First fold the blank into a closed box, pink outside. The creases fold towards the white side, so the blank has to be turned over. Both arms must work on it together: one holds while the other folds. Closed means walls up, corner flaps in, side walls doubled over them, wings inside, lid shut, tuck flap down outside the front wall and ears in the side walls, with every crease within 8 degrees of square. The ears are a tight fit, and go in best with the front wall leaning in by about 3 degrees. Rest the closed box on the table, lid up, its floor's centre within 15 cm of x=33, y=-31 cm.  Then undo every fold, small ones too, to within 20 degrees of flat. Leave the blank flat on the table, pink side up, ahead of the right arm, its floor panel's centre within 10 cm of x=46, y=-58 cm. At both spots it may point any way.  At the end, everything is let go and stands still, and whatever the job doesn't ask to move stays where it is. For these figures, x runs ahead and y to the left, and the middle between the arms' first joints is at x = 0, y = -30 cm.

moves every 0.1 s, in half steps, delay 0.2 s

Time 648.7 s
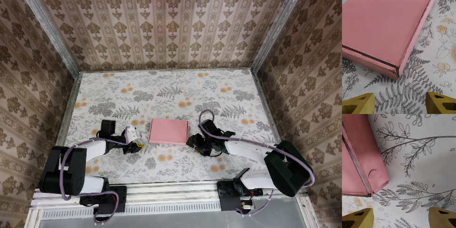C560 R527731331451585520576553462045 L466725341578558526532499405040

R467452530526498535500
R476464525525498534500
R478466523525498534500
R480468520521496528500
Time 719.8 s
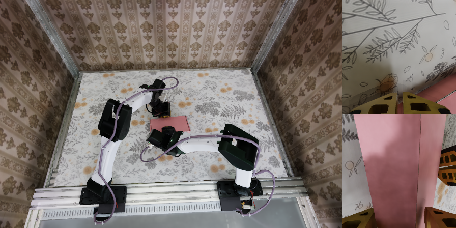C560 R499723350496574567493432573038 L498733381546589497589454497000

R503530480488498499500
R502532477487498498500
R502532477487498498500
R504532478487498498500
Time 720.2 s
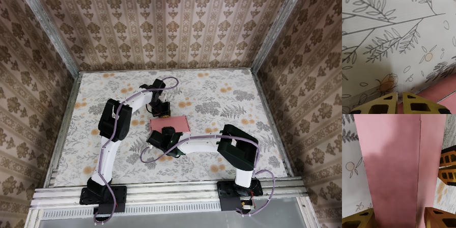C560 R499723350496573568494432573038 L498733381546589497589454497000

R504530478487498498500
R504530478487498498500
R506530479487498498500
R506530479487498498500
R506530479488498496500
R506528479488498496500
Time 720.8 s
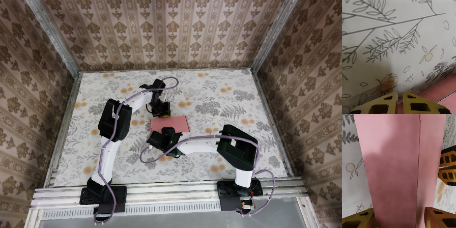C560 R499723350496573569494431572038 L498733381546589497589454497000

R506526482488496496500
R506524482488496496500
R506524482488496496500
R506524482488496496500
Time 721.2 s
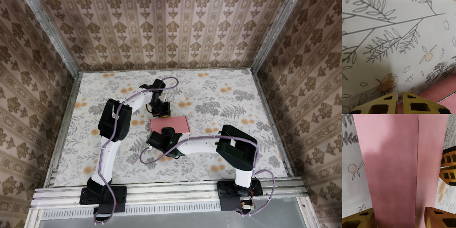C560 R499724349496572569495431572038 L498733381546589497589454497000

R506524482488496496500
R506524482485496496500
R506524482481496496500
R506526479478496496500
R503524480477496498500
R503526480475496496500
R502526477472496497500
R501526476471494495500
R502528474468494496500
R502530474468494496500
R501530473465494496500
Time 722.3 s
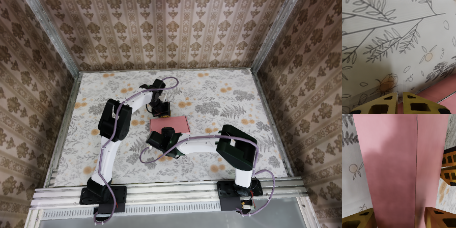C560 R499723349496574567495432574038 L498733381546589497589454497000

R502532471465494496500
R502534471465494496500
R503536470467494497500
R503536470468494496500
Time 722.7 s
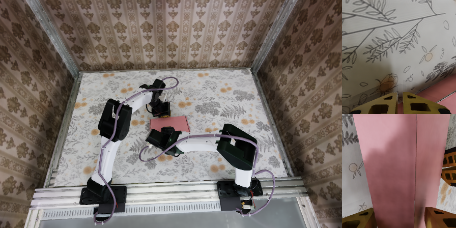C560 R499723350497576565495435576038 L498733381546589497589454497000

R503536470470494497500
R503536470470494497500
R503536470470494497500
R503536470470494497500
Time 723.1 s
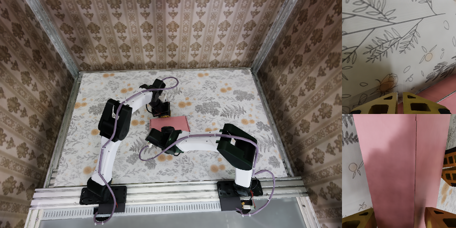C560 R499723350497576565495435576038 L498733381546589497589454497000

R503536470470494497500
R503536470471494498500
R503536470471494498500
R503536470471494498500
R503538470471494498514
R503536470471494498500
R506524479480496497494
R506492502497500498486
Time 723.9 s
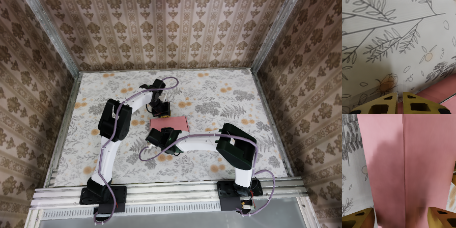C560 R498727347496582557493443582047 L498733381546589497589454497000

R498476516506502502492
R496476515506500502500
R496476515506500502500
R498478513507500500500
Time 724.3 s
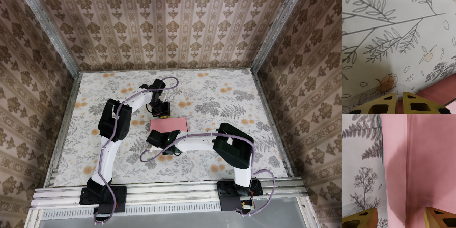C560 R499731344497586551491449586038 L498733381546589497589454497000

R496480512506500502500
R496480512508500503500
R494480511508500503500
R493480510508498503500
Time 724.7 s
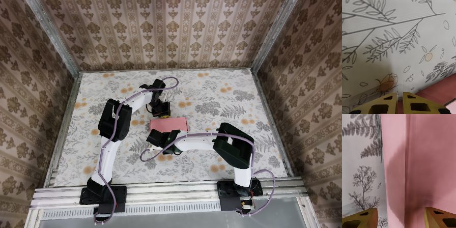C560 R500731344497587550492450586038 L498733381546589497589454497000

R492482507508498503500
R492484507506498502500
R495490506
R495494504
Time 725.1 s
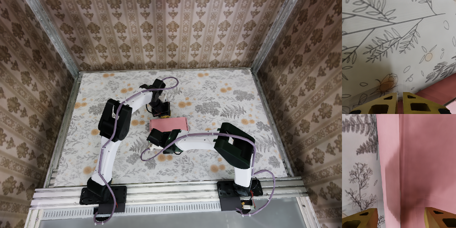C560 R500729345497586551492449586038 L498733381546589497589454497000

hold
hold
hold
hold
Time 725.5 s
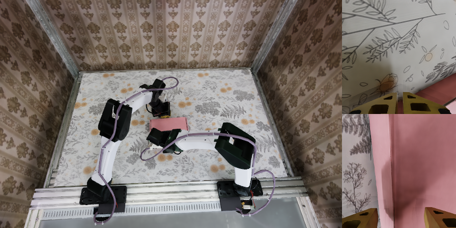C560 R500728345497585552491448585038 L498733381546589497589454497000

R498500499490500500500
R498498499481500498500
R499502502478500499500
R504516501477500498500
R512530497478498493522
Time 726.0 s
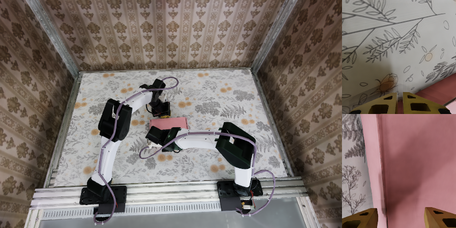C560 R498725347495586551493449586038 L498733381546589497589454497000

R512536494476498492522
R509538492479498492521
R506538489483498492510
R508544486484498491505
